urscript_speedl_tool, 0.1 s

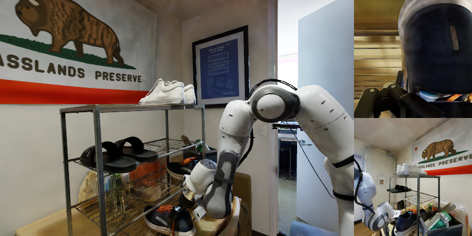R -18 512 792, -41 85 33, -63 0 -78, 88. Camera 608, 0 5 100, 100 3 0

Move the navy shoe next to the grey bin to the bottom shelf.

speedl(in_tool([0.005, -0.006, -0.184, -0.11, 0.17, 0.03]), a=5)
rq_move(0)
